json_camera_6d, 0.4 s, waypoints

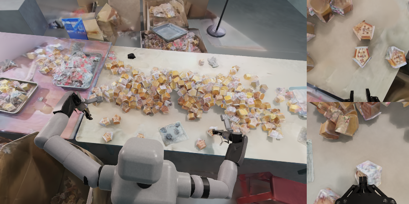R 471 224 1303, -22 -1 98, 98 -1 22, 0. L -479 111 1274, 9 52 85, 39 77 -51, 29. Camera 1276, 2 -56 -83
{"right": {"position": [0.471, 0.224, 1.303], "rotation": [-0.004, -1.000, -0.010, 0.976, -0.007, 0.217], "gripper": 0.000}, "left": {"position": [-0.479, 0.111, 1.274], "rotation": [0.916, -0.377, 0.138, 0.392, 0.766, -0.510], "gripper": 0.029}}

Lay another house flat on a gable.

{"right": {"position": [0.484, 0.214, 1.307], "rotation": [-0.006, -1.000, -0.015, 0.976, -0.009, 0.220], "gripper": 0.000}, "left": {"position": [-0.479, 0.112, 1.274], "rotation": [0.916, -0.377, 0.138, 0.392, 0.766, -0.510], "gripper": 0.030}}
